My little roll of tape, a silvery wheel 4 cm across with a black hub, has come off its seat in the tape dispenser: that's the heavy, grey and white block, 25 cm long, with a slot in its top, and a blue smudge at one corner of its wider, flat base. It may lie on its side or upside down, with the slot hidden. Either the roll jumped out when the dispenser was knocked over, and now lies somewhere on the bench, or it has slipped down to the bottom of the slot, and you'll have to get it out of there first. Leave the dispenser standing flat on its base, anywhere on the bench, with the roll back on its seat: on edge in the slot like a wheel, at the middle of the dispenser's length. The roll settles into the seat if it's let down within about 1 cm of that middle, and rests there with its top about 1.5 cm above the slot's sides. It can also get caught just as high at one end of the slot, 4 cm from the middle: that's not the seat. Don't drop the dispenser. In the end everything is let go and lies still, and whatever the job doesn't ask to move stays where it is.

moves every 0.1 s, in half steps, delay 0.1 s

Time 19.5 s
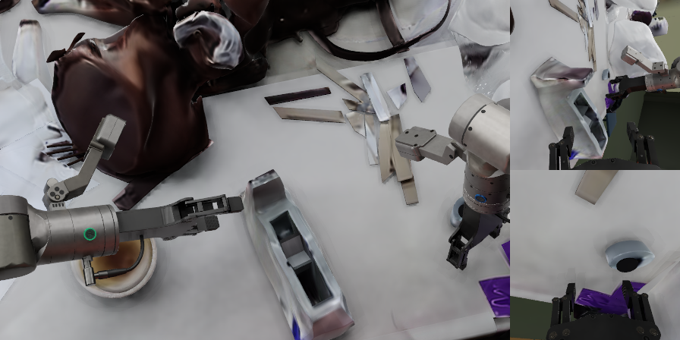C568 R576715304520595477576499564061e618604288 L489687311587542524543410503068e403633226

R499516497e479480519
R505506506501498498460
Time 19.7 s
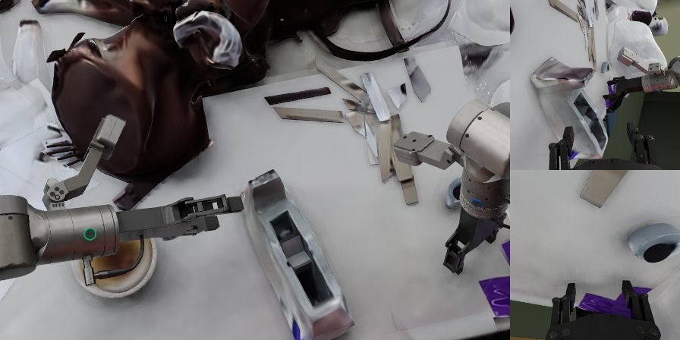C568 R575717303519595476577500564061e617603290 L489687311587542524543410503068e403633226

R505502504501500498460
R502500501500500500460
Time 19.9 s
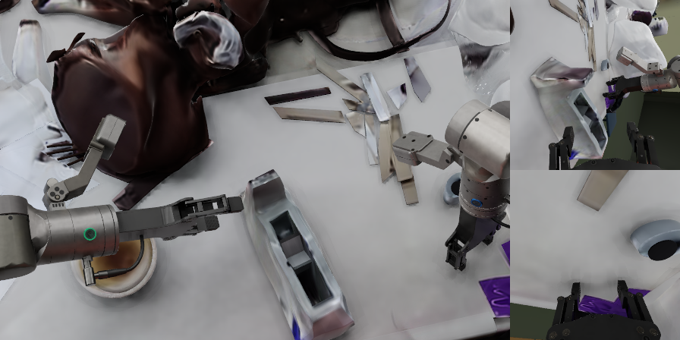C568 R576717304520595476577500564029e616602290 L489687311587542524543410503068e403633226

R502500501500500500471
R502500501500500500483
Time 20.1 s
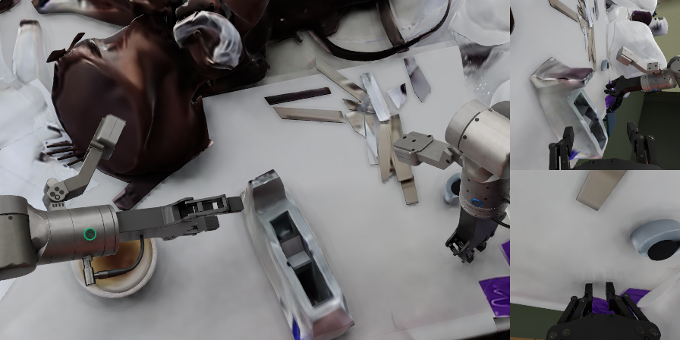C568 R576718304520595476577500564003e616602290 L489687311587542524543410503068e403633226

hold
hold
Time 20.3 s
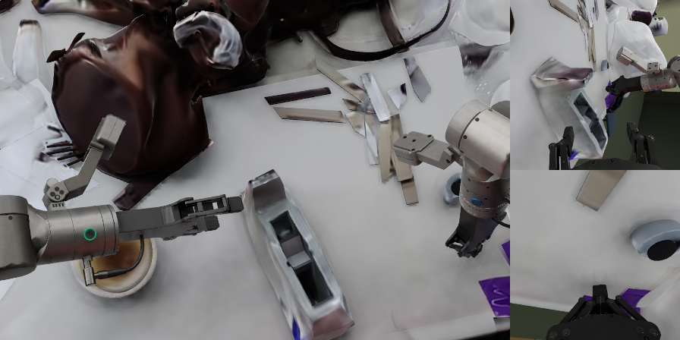C568 R576718304520595476577500564000e616602290 L489687311587542524543410503068e403633226

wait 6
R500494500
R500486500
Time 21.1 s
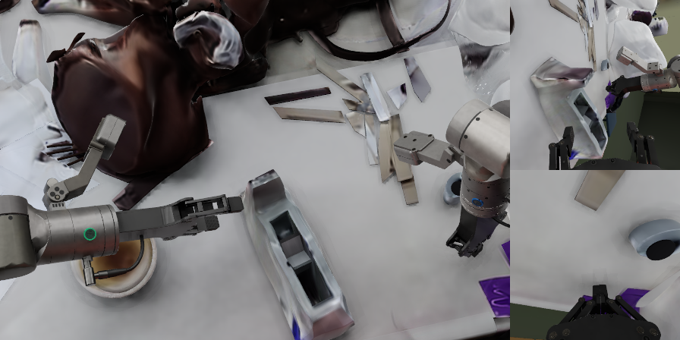C568 R576717304520595476577500564000e616602290 L489687311587542524543410503068e403633226

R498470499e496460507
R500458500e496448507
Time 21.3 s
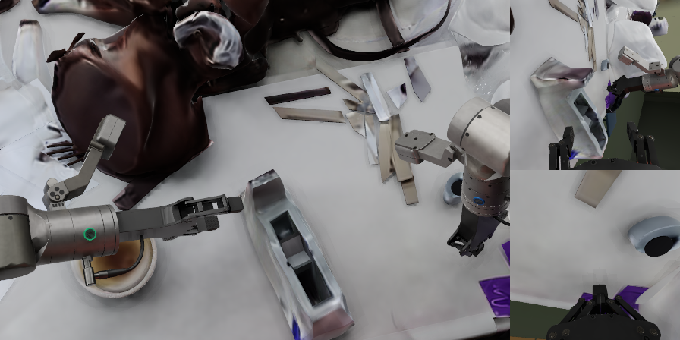C568 R576715303519595476577501564000e616599290 L489687311587542524543410503068e403633226

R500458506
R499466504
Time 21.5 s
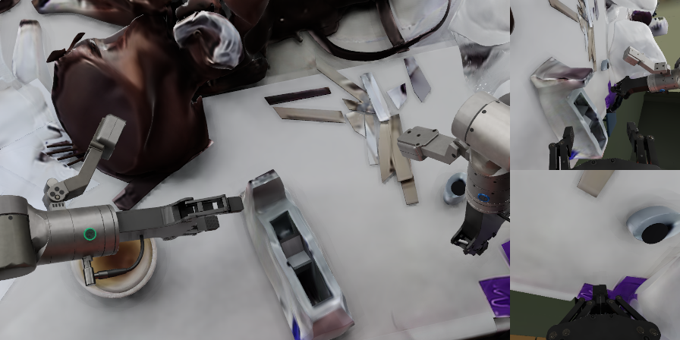C568 R576711304520595476577500564000e616595291 L489687311587542524543410503068e403633226

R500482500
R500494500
